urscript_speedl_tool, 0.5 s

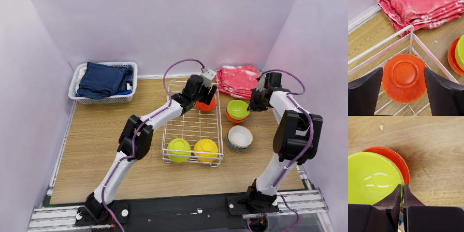R 378 801 587, -7 83 55, 99 14 -9, 5. L 164 758 656, 60 35 72, 77 1 -64, 67. Camera 896, 0 83 56, 100 0 0

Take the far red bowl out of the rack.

speedl(in_tool([-0.017, 0.005, 0.026, 0.00, 0.00, 0.00]), a=5) # right
rq_move(255) # right
speedl(in_tool([-0.011, 0.001, 0.004, 0.00, 0.00, 0.00]), a=5) # left
rq_move(56) # left
